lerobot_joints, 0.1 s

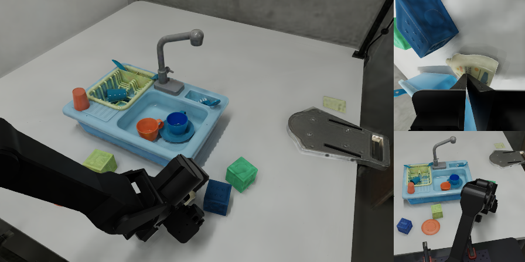R joints -32 138 71 10 -22 89, 452 -201 41, 63 5 -78, -72 42 -55, 0. Camera 204 -360 569, 62 28 -73, 43 -90 2
{"j1.pos": -31.5, "j2.pos": 138.0, "j3.pos": 70.9, "j4.pos": 10.1, "j5.pos": -21.7, "j6.pos": 88.9, "grip.pos": 0}

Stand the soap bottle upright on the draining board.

{"j1.pos": -31.5, "j2.pos": 136.4, "j3.pos": 68.3, "j4.pos": 9.4, "j5.pos": -20.3, "j6.pos": 88.3, "grip.pos": 0}
